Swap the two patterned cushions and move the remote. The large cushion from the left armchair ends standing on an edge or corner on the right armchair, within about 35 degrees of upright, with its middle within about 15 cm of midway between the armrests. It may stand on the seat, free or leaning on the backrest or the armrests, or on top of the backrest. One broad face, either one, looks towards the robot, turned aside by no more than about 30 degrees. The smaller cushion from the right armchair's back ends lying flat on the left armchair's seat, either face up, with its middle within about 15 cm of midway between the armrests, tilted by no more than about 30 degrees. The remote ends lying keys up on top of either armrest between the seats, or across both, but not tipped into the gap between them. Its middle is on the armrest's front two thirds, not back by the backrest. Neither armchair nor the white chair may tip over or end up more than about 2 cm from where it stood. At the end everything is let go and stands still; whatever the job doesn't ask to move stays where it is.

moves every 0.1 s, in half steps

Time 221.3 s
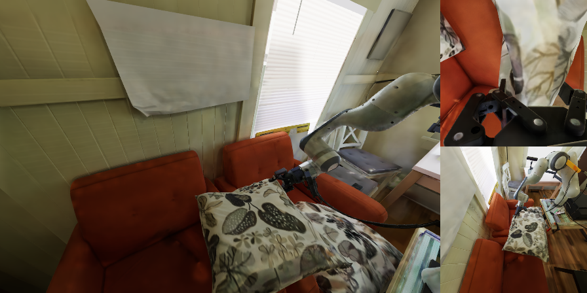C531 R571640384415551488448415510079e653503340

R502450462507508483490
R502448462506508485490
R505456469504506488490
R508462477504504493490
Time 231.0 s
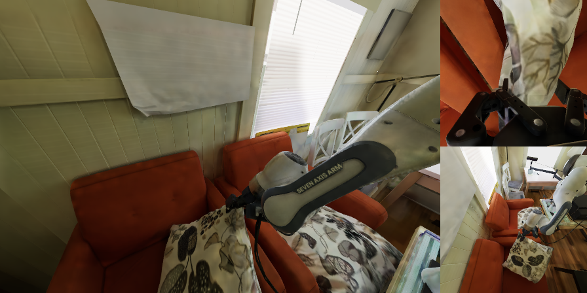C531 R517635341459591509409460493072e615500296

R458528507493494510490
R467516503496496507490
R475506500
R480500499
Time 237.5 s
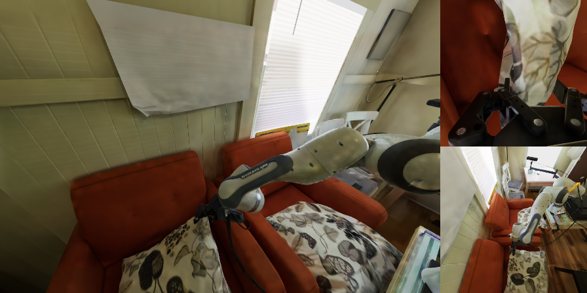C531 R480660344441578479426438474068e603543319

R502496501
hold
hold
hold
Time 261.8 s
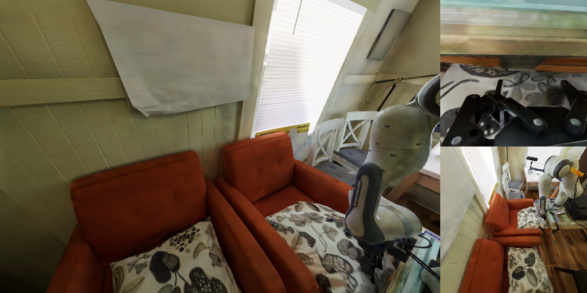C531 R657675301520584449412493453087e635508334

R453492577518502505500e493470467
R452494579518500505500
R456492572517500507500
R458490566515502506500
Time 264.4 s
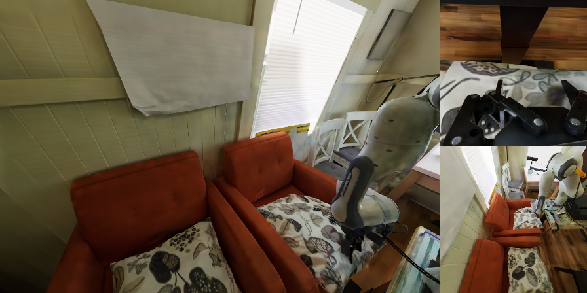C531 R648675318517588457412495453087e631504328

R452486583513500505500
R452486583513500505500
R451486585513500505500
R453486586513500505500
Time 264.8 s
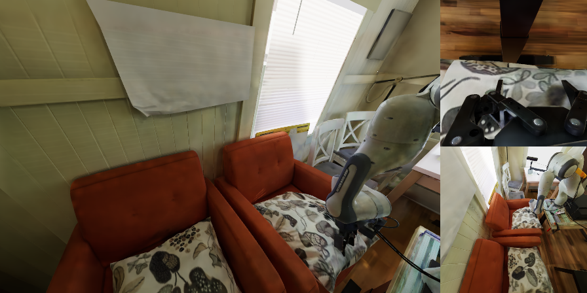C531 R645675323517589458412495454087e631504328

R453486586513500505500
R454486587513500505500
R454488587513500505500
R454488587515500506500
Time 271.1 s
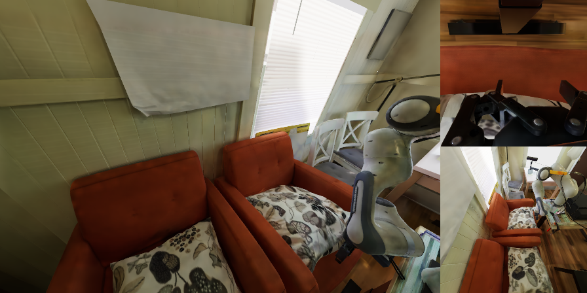C531 R646690322500599486412493453087e659531357

R499510493
hold
R501496503
R502494505
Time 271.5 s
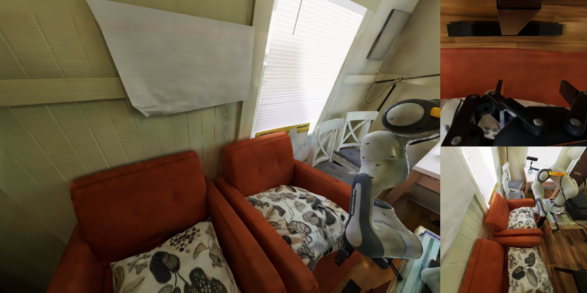C531 R646691321500599485412493453087e657534357

R503494504
R503494504
R501494503
R501494503
R501494503
R501494503
R501494503
R501494503
R501494503
R501494503
R502494501
R500494500
R501496498
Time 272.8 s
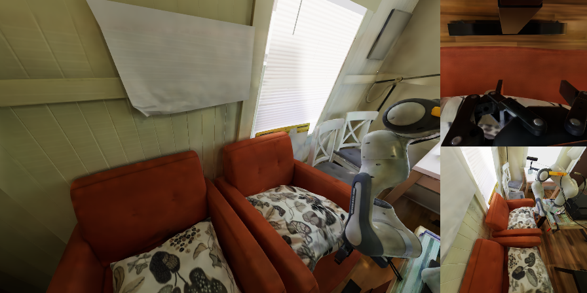C531 R646691322500599486412494454087e657533357

R500496496
R501496494
R500498496
hold
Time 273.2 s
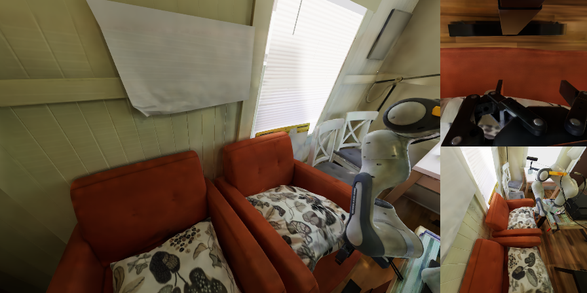C531 R647691322500599486412493454087e657533357

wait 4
R497500505
R494500511
R494500511
R493502512
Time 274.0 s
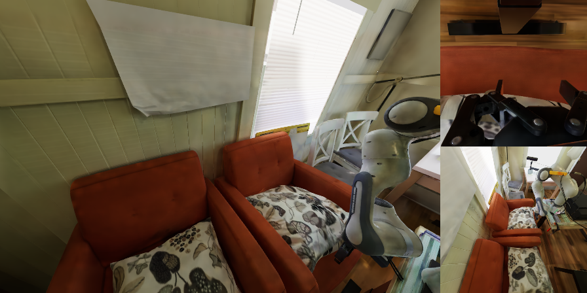C531 R646690323500599486412493454087e658532357

R492502516
R489504517e473488491
R487506520e470486489
R490506519
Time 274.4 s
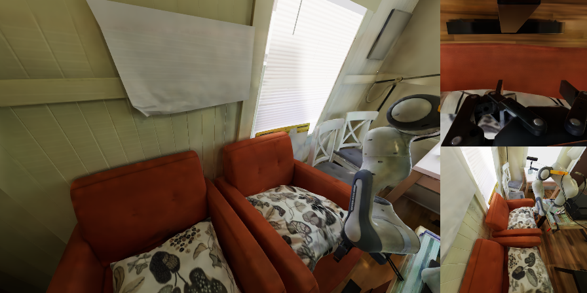C531 R645690324499599485412492453087e657530356

R489508521
R489510521
R486510522
R487510525
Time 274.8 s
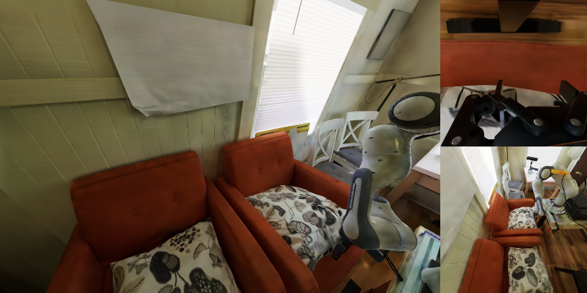C531 R644689325499599485412492453087e656528355

R487510525
R485512528
R482512534
R478512538
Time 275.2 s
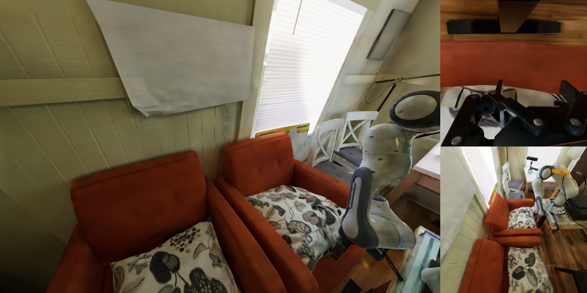C531 R644689326499599484412492454087e656527355

R500500500500500500500
hold
hold
hold
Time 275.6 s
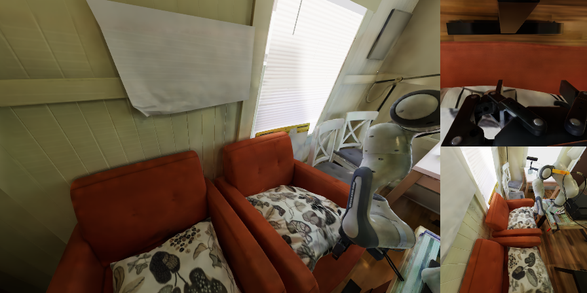C531 R644689326499599483412491454087e656526354

hold
hold
R501502503
R503502504
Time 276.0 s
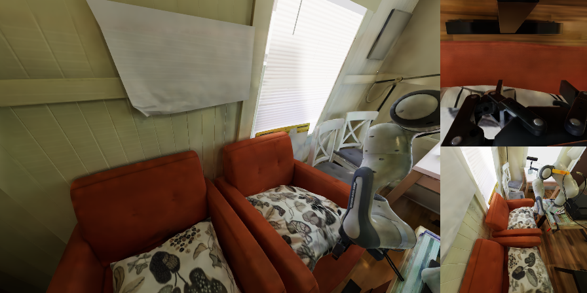C531 R644689325499599483412491453087e656526354

R503502504
hold
hold
hold
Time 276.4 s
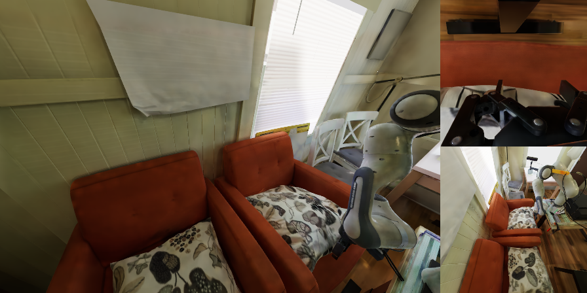C531 R645689326499599484412492454087e656526354

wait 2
R495502506
R491500513
R490500515
R487500520
R482500526503500499500
R482500526
R477500531
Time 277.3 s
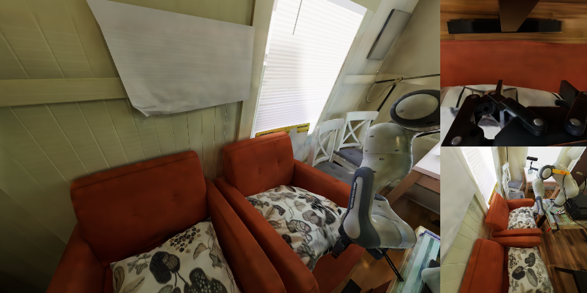C531 R645688327499599485411492454087e655526354

R474500536
R473500533e468482483
R471492534503498499500e469476482
R468486535504496500500
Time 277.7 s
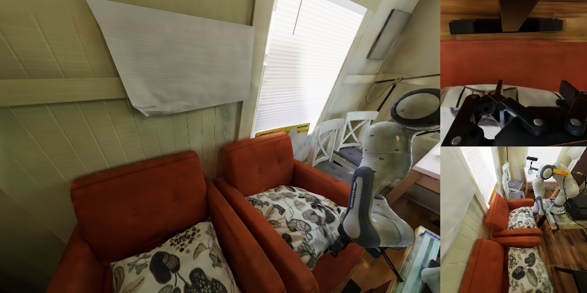C531 R645688328501599485411494455087e653525353

R466480534506496501500
R464474535507496504500
R464468535507496504500
R463464532507496504500
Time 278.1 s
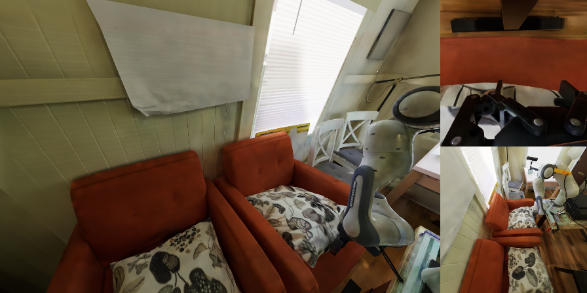C531 R644687330501599486411494455087e653523352

R464460531507496504500
R465460527507496504500
R467460528507498504500
R469460529508498502500
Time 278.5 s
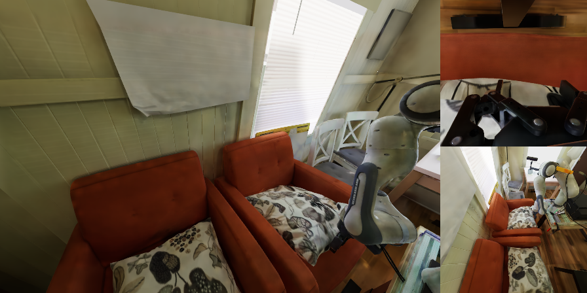C531 R643683330500599488411494454087e653519350

R470458532510498503500
R469458533510498503500
R470456536510498503500
R470456536510500503500
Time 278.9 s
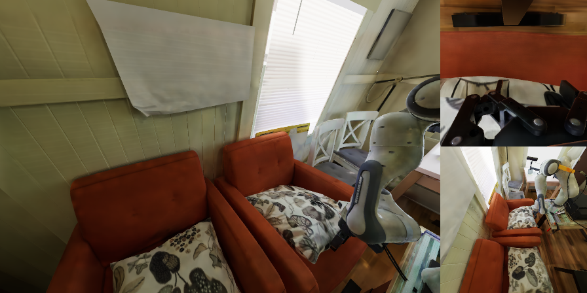C531 R643680331500599490411495454087e653516349

R469456538510500503500
R469456538510500503500
R466456539510498503500
R466456539510498503500
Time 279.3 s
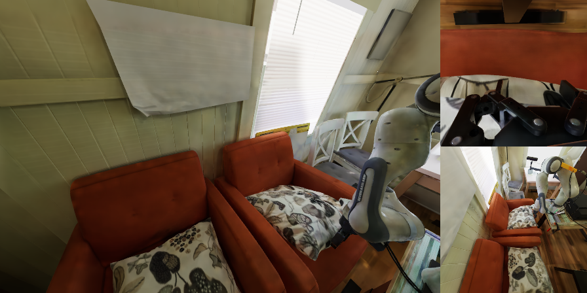C531 R642676332500600492411496454087e653512346

R465456540510498503500
R463456541510498503500
R463456541510498503500
R460456542512498504500
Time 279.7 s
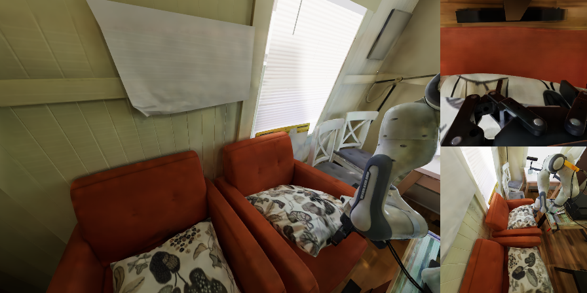C531 R642673334500600494411497454087e653508344

R460456542511498506500
R457458543511498506500
R456458545511498506500
R456456545511498506500
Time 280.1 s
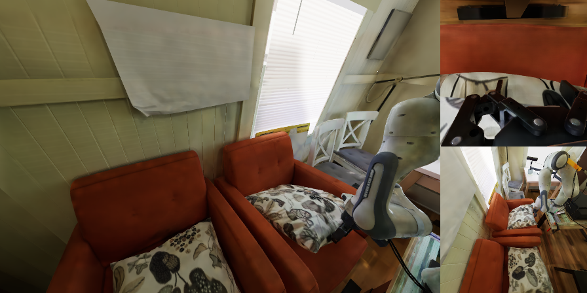C531 R642670335499600496411497454087e653504341

R455456547511498506500
R454456548511498506500
R453456547511498506500
R452456549511498506500
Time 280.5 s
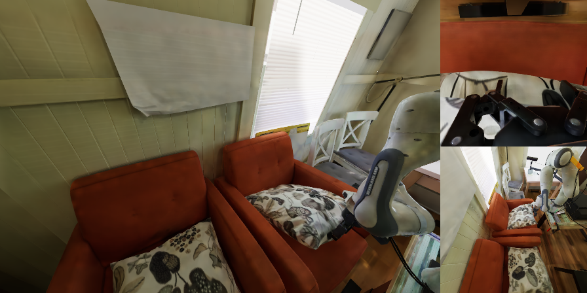C531 R641666336499600498411498455087e654501338

R450456548511496506500
R449456550512496507500
R449456550512496507500
R448462547511496506500
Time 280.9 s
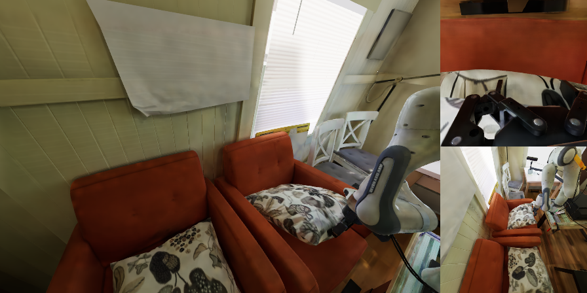C531 R641663338499600500411499455087e654497335

R450470544509496505500
R449474541509496505500
R450478539508496506500
R451480538508496506500
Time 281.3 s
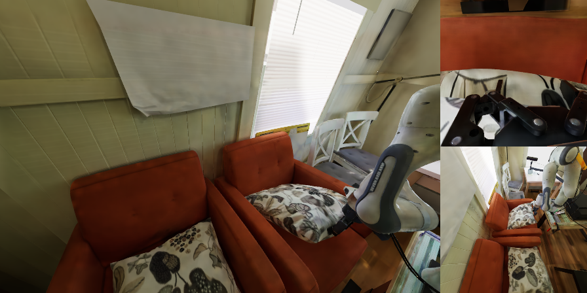C531 R641662339499600500411499455087e654496333

R451482538506496505500
R451482538506496505500
R452482536506496505500
R452482536506496505500
R452482536506496505500
R448472543508496506500
R445460548510496507500
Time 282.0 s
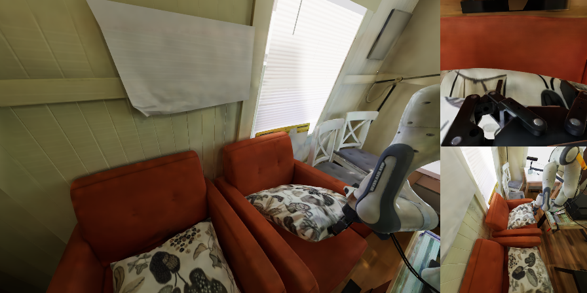C531 R641662339499600501411499455087e654495332

R442450555510496507500
R439442561511496508500
R437438564511496508500
R434436565513494509500
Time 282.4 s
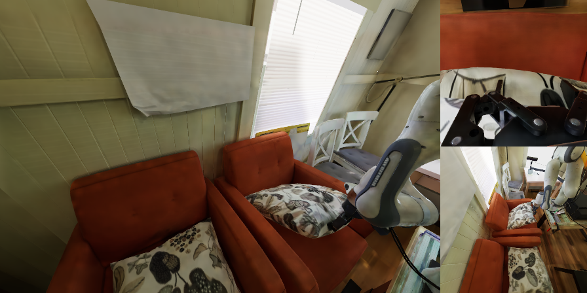C531 R640658342498600502410499456087e655491328

R432438566513494509500
R431438568513492509500
R430440569513492509500
R429440571511492508500
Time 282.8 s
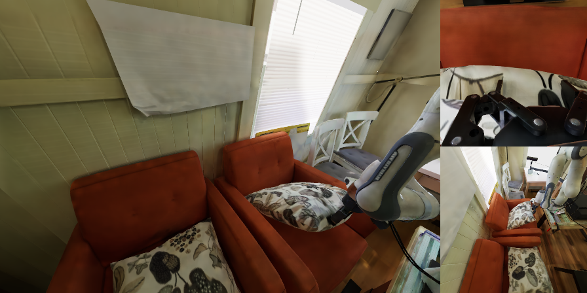C531 R639652346498600504410500457088e655486320

R429440571511492508500
R426442572513492509500
R423442573513492509500
R425444574511492510500
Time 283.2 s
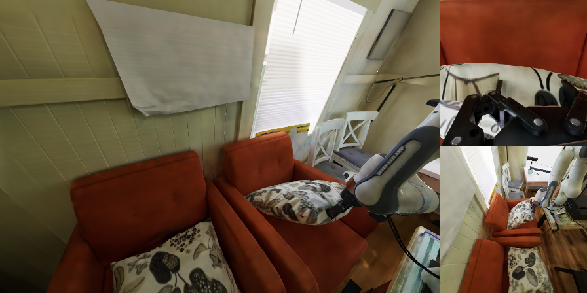C531 R637647349498600508410501457088e654482313

R426448572509492509500
R426448572510492512500
R426448572510492512500
R430452569508494511500e498488465
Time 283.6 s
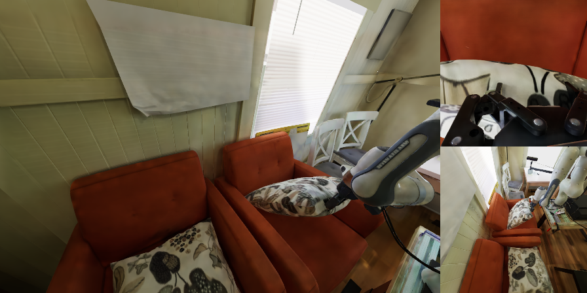C531 R633641356496599511410501456088e653479306

R439454565507494508500
R439454565507494508500
R437456564507494508500
R435456563507494508500
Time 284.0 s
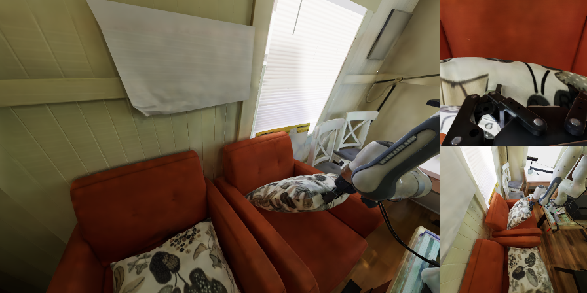C531 R632637360495599514410501456088e654478302

R434456565507494508500
R432454568507492508500
R430454569507492508500
R429454571507492508500
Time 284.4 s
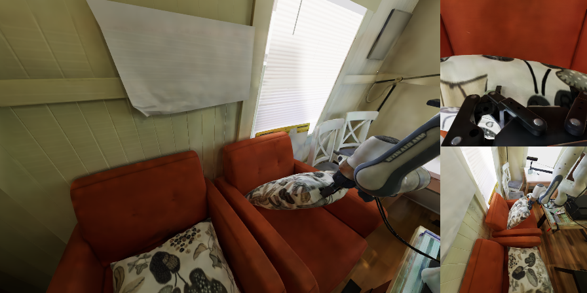C531 R630634365493599515410501457088e657477300

R426454572508492506500
R426454572508492506500
R425454569508492506500
R426456567506492505500
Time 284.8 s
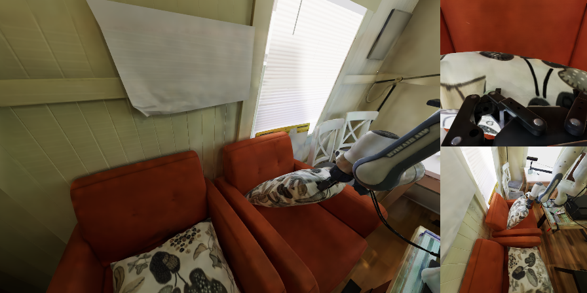C531 R628631370492598517410500457088e658477300

R424456571509492505500
R422456572509492505500
R422456572509494505500
R421456574509494505500
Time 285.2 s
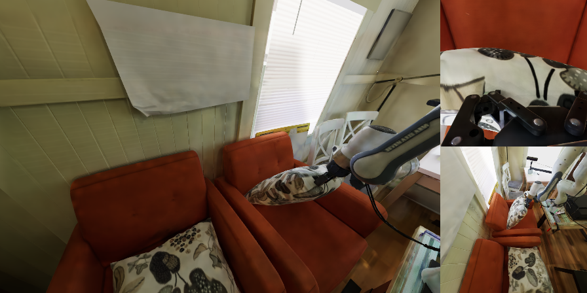C531 R626627376490598519411500455088e659476300

R420458575509496505500
R419458577511496506500
R417460581512496504500
R417462581512498504500
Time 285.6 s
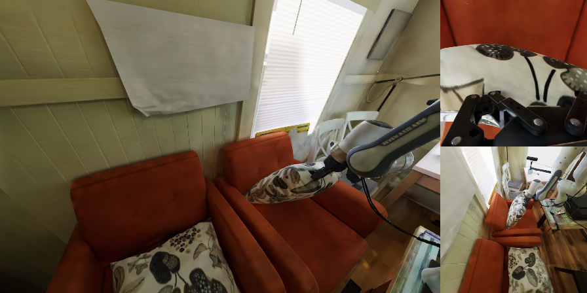C531 R623623381488597521411499455088e660476300

R424470568508496502500
R429480553506496501500
R437490539
R442498528
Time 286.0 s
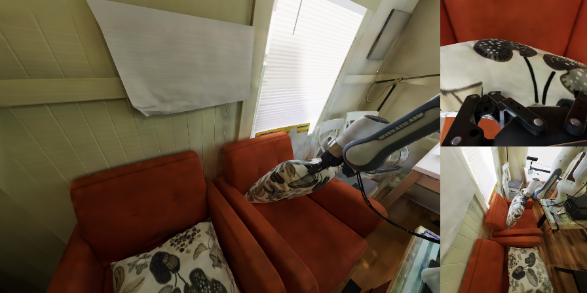C531 R620620386487596524411499455088e660476300

R445502523
R448504522
R449504520
R449506520
R453502521
R459500522
R464496522504496497500
R466496523
R470492523
R475490523505496498500
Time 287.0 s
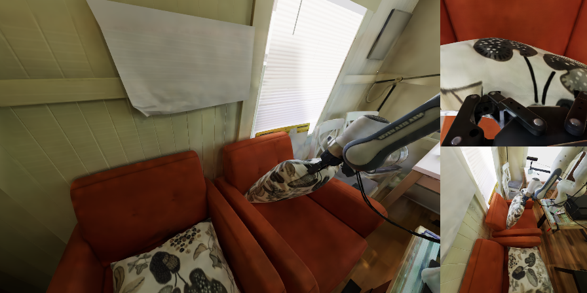C531 R620620387487596524411499454088e660476300

R478486525506498501500
R481486524506498501500
R481482528506498501500
R482480531506498501500
R481476535506498501500
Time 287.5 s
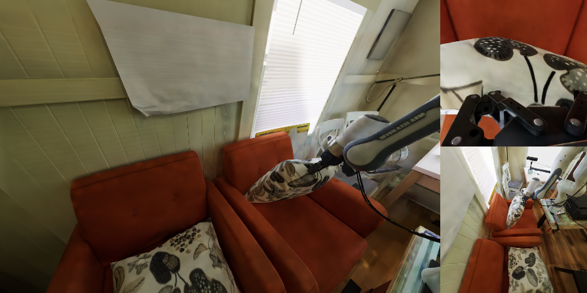C531 R620619387487596524411500454088e661476300

R481476535506500501500
R480476539506500501500
R476474542
R475474543
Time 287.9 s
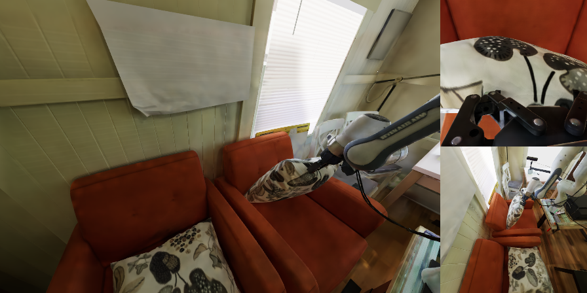C531 R620618388487596525411500454087e661476300

R476476542
R476476542
R476478542
R475478543
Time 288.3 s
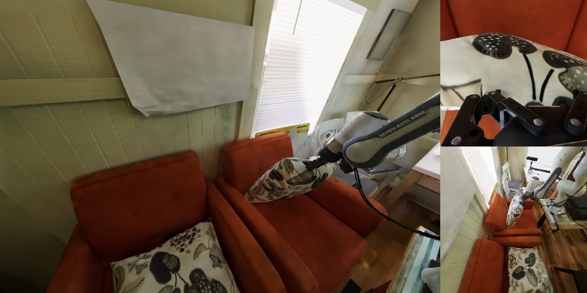C531 R619616390486595526411500454087e661476300

R478480543
R478480543
R479482543
R479482545
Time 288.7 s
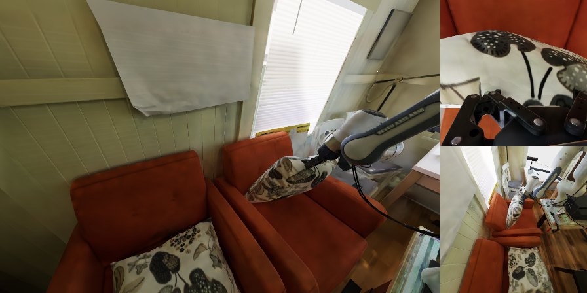C531 R618615392486595526411499454087e661476300

R481484544
R481486544
R483486545
R482488547
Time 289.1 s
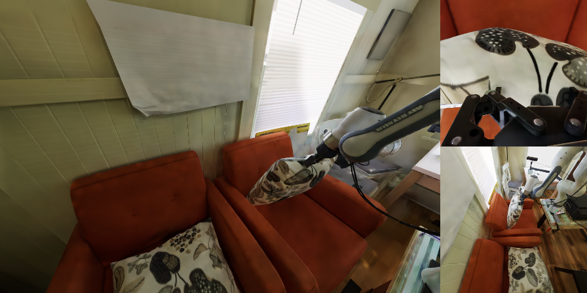C531 R616613394485595526411499454087e661476300

R483490545
R485492546
R487494547
R486494549
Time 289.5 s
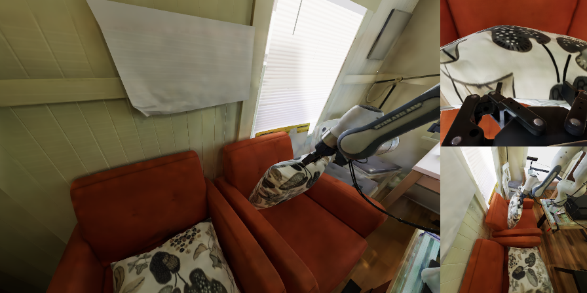C531 R615612396485595526411499454087e661476300

R486496549
R485496551
R485496551
R484496552
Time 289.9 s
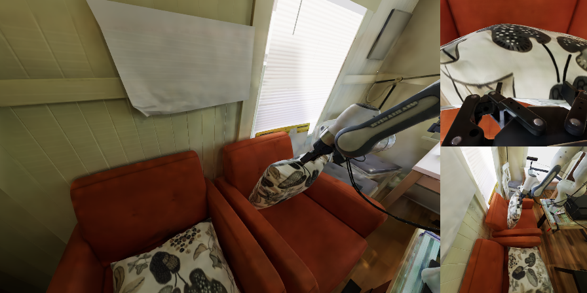C531 R614611397485595527411499454087e659476300

R487496550
R487496550
R486496552
R486496553
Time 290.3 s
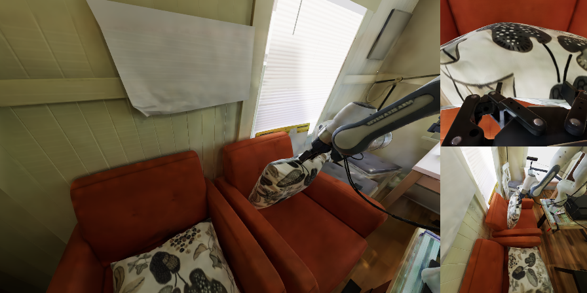C531 R613610400485595527411499455087e658477301

R487496550
R487498550
R487498550
R485498551
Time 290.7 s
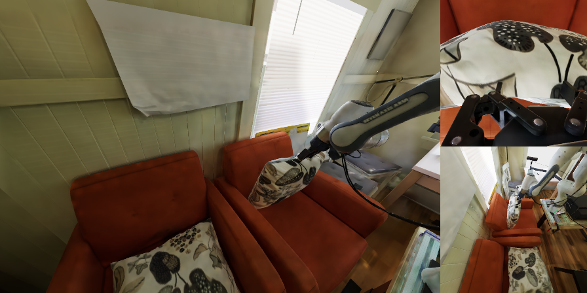C531 R612609402485595527411499455087e657477302

R486498549
R485500551
R485500551
R484500552
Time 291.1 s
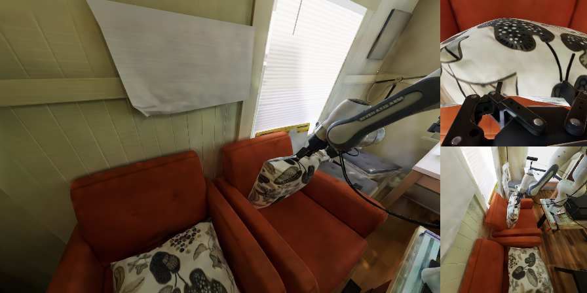C531 R611608404486595527411499455087e656478302

R486502549
R484502548
R484502548
R483502550
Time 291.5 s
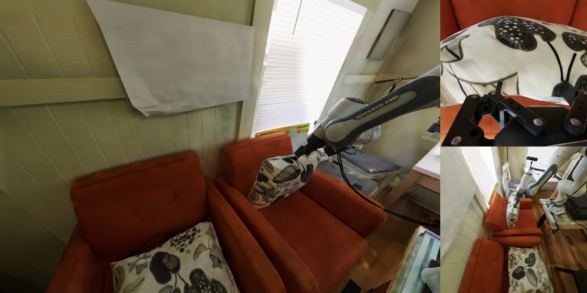C531 R610608407486595527411499455087e654478303

R484502548
R487502543
R488504536
R490506533
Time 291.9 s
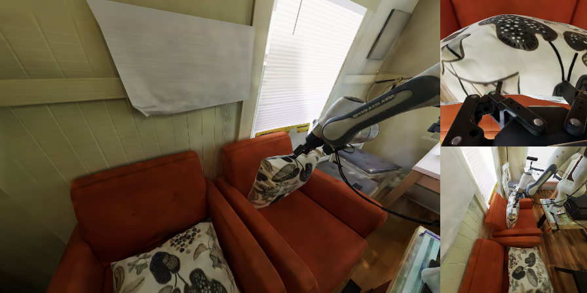C531 R610607408486595527410500455087e653479304

R488506532
R488506532
R490506528
R492506523
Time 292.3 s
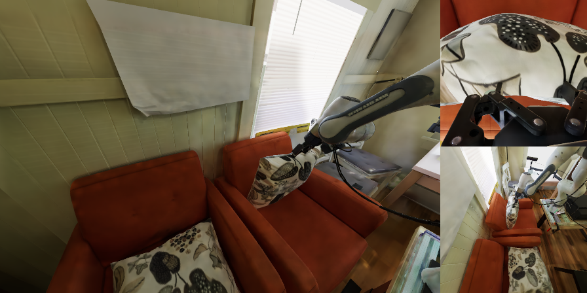C531 R609608411486595527411500454087e651480305

R494504515
R496500507
R497494501
R499492497
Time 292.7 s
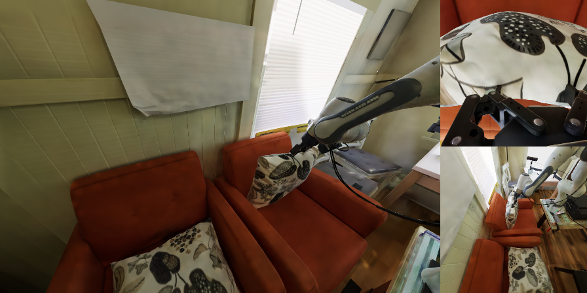C531 R608609413487595527411501454087e649481306

R501492494
R501492494
R501492494
R501492494
R501492494
R501492494
R501492494
R501494494
R502496492
